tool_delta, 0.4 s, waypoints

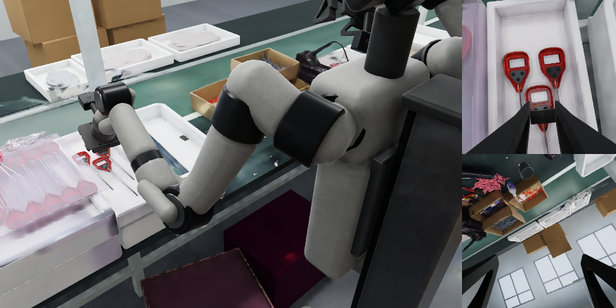R 242 292 960, -52 63 57, -85 -41 -32, 89. L -340 570 852, -36 80 48, 81 1 58, 27. Camera 726, 0 57 82, 100 0 0

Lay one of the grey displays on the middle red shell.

R500500500500500500499 L497498518508497487496
